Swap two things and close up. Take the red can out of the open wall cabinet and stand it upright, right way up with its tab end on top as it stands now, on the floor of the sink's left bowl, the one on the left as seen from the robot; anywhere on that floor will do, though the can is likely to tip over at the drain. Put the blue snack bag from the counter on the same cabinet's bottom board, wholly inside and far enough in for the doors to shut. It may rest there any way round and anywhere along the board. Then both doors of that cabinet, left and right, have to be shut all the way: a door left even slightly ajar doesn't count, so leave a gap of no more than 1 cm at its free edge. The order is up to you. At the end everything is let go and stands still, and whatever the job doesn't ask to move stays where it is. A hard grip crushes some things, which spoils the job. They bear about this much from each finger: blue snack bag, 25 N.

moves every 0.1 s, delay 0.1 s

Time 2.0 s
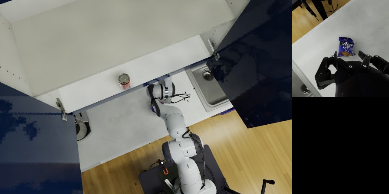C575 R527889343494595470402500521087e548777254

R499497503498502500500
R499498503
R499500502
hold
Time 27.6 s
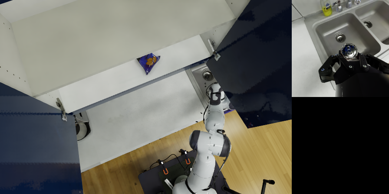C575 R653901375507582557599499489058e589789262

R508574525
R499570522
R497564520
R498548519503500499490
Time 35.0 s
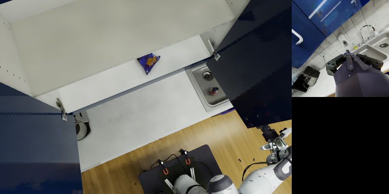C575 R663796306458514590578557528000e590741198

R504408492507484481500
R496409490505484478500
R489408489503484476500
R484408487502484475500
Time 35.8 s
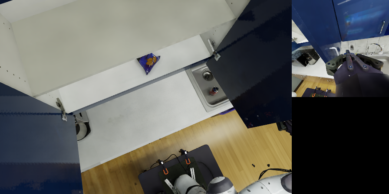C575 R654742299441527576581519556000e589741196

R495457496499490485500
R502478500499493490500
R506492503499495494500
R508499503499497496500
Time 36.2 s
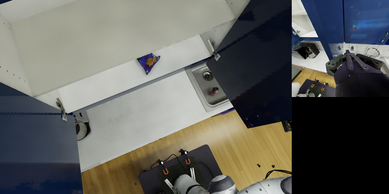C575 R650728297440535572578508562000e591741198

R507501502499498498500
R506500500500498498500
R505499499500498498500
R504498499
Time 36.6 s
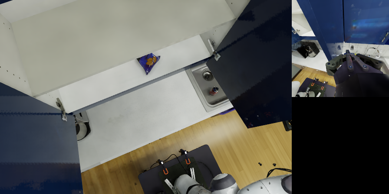C575 R652729297439537571578508563000e593742199

R503497500
R501498501
R500498501
R499498501
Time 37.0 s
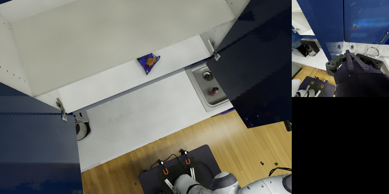C575 R652729297439538570577507563000e595743200

hold
hold
hold
hold
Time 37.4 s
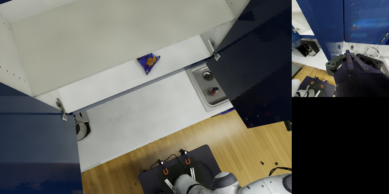C575 R652728297439538570577507563000e595743200

hold
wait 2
R488501495500498500500
R476501491499497501500
R462501487498496501500
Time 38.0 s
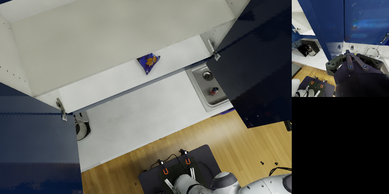C575 R652728297438537569576507564000e594743200

R451501485498495501500
R443502484497493500500
R439503485497492500500
R432505487496489500500
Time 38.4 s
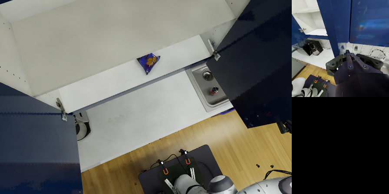C575 R639727293433538564572508569000e588741196

R423506490496486500500
R412507495496481500500
R406507498496478499500
R403507503496477499500
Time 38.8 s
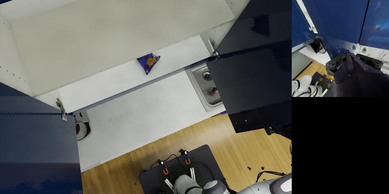C575 R620727292424538553561510579000e582739193

R402508506497477498500
R404508512498480497500
R407508516500484496500
R410507524502490495500
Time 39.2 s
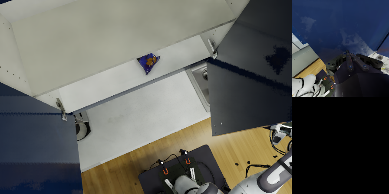C575 R589727296414540531538511592000e577739191

R414507531505496494500
R417507538507502493500
R420507542509506492500
R426508546510509491500
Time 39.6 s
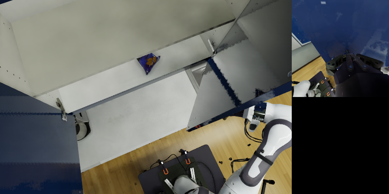C575 R568726306414541529534505594000e572739190

R431508547511511490500
R440509551512513489500
R446508553513514488500
R456508550513514488500
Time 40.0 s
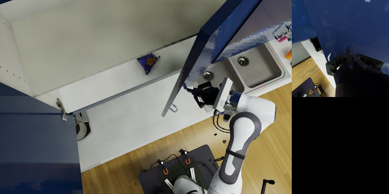C575 R545727323421544543543489590000e565739187

R463507546512513489500
R474506536509510491500
R483504528507507493500
R489503524505504494500
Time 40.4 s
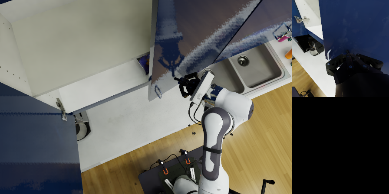C575 R534728334429545554549478584000e563739187

R492502524504503495500
R491500524504501495500
R490498525504501495500
R492496519504500496500
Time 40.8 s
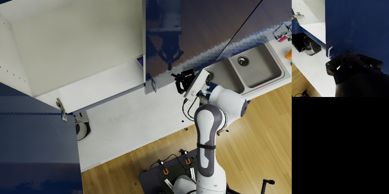C575 R532729340431546556550474582000e563739190

R495496514503501497500
R497495509502501498500
R498496507502501498500
R497496505502501498500
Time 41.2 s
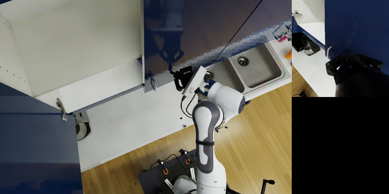C575 R531729342432546556550473582000e564739192

R497496505502501497500
R497497504
R498498503
R499499502
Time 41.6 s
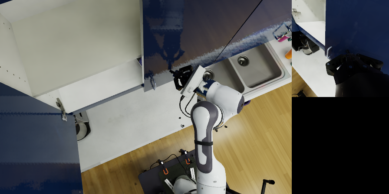C575 R530728343433547558549470582000e564739193

hold
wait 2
R510500489
R518500477500500500500
R510497451501498494500
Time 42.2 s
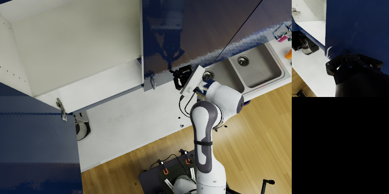C575 R531728344433547558549469581000e564739192

R497496425502496488500
R475495407503494482500
R460497399504493478500
R453500398504493476500
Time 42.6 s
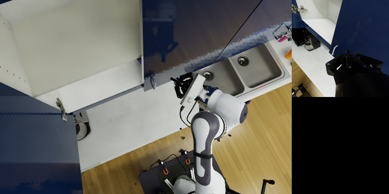C575 R527723326437554556541461583000e559740180

R453504402504493475500
R454506406503494475500
R455506409503495476500
R456506412502495476500
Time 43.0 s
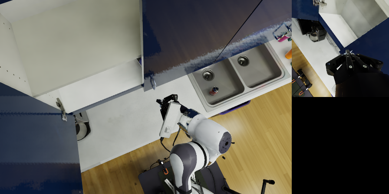C575 R512720302446564555524449583000e553744165

R456504413502495476500
R456502414502494475500
R456499415502494475500
R456498417502494475500
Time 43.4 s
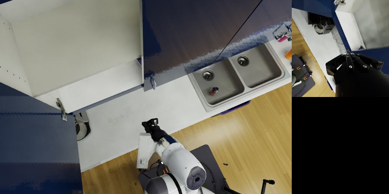C575 R494719274461573555502441580000e548751153

R455497418502494475500
R455497419503494476500
R455496420503494476500
R455497420504494478500
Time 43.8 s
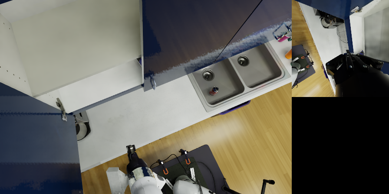C575 R481717252473578557484438577000e545754150

R455497421505494479500
R455497423508493482500
R455498425510492483500
R455500426514491486500
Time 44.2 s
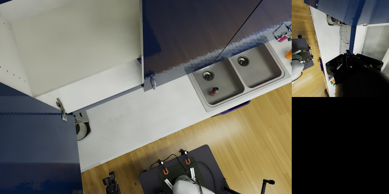C575 R465715227482576562466436569000e542756149

R455502426517491488500
R454506425521490491500
R453510425524489493500
R450513427527487495500
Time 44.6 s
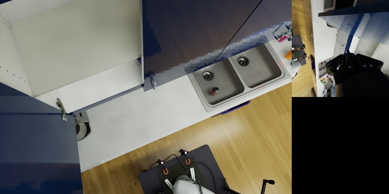C575 R450713203479565573453428551000e539760145

R450516428529486497500
R442522444530484498500
R436528461531484498500
R432534501525487498500
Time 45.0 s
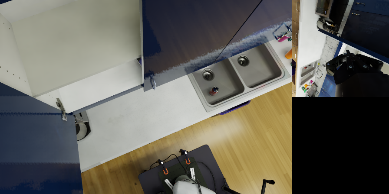C575 R431714178463541583448416519000e538772133

R431538535519491498500
R439537560512494497500
R446532572509496497500
R460525563506497497500e473520506
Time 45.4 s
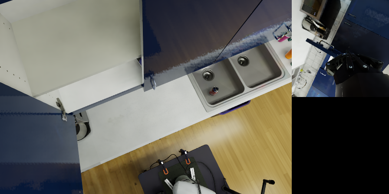C575 R409722180452524584449414495000e534783127

R471521550504498497500
R485516531503499497500
R494513518502500497500
R500512511501500497500
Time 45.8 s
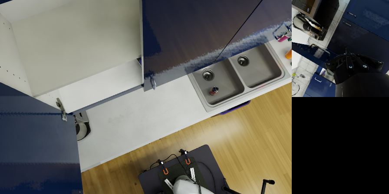C575 R399725192449521584450414491000e528785129

R501511510501501496500
R502511511501501496500
R503511512501501496500
R503510511501501497500
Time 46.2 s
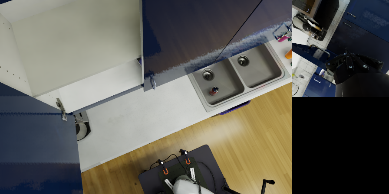C575 R399726192449521583449415490000e528786129

R503506508
R502502505
R502499502
R501498500
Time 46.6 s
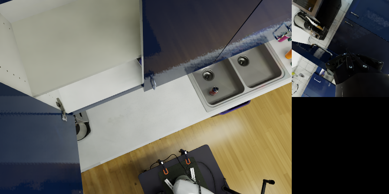C575 R400729195450522584447416490000e528787129

R500498500
R499498500
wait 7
R511500503499502501500
R523500507498503502500
R538500512497506503500
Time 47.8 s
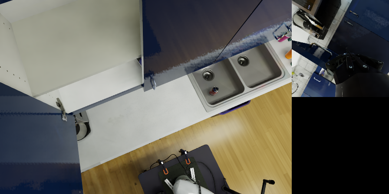C575 R400728196451520585447416490000e528788128

R549503515497508503500
R556506517497510502500
R559509519497512501500
R566509527497516499500
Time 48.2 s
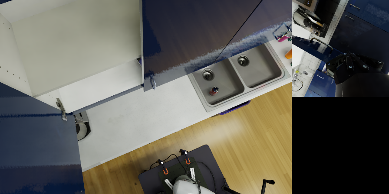C575 R412726200455521587450413495000e531789125

R569509533497519498500
R577509544498525495500
R582509552498530493500
R584508559498534492500
